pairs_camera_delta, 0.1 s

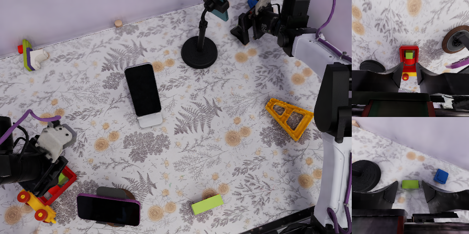R 206 -296 894, -63 -47 62, 71 -67 22, 76. L -305 140 685, 23 10 97, 76 61 -24, 36. Camera 772, 0 -34 -94

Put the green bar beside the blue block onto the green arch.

R: position x=+1 y=+3 z=+6 rotation rx=-0.9 ry=+0.0 rz=+0.0 grip=+1 | L: position x=+0 y=+0 z=+0 rotation rx=+0.1 ry=+0.0 rz=+0.0 grip=+1
